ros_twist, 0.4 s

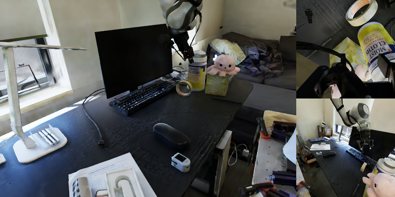R 520 -322 228, -18 -39 -90, 75 -65 13, 55. Camera 161 620 483, 50 -75 -43, -84 -53 -5

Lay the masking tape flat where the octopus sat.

twist: {linear: {x: -0.005, y: 0.060, z: -0.188}, angular: {x: -0.38, y: 0.35, z: 0.95}}
gripper: {position: 0.046}
